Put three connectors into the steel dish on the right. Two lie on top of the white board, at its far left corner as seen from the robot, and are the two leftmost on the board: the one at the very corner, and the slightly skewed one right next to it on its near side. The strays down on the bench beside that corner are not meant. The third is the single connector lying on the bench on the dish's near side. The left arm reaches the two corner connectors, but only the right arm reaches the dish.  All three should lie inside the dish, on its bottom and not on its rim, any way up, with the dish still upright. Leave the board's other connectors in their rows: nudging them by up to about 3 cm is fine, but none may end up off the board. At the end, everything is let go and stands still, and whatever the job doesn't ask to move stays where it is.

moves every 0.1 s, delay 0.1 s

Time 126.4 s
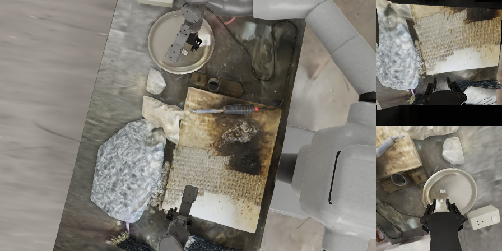C586 R503817349491598484412500548032e585731352 L498808203505599516595501468032e544721133

hold
hold
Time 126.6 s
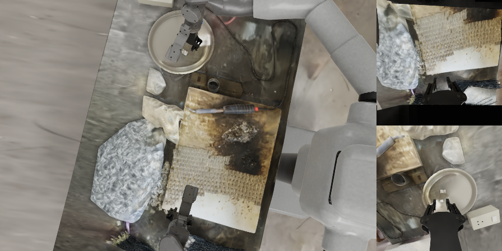C586 R503817349491598484412500548032e585731352 L498808203505599516595501468032e544721133

hold
hold
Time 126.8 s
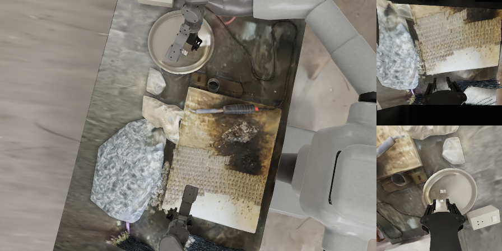C586 R503817349491598484412500548032e585731352 L498808203505599516595501468032e544721133

done
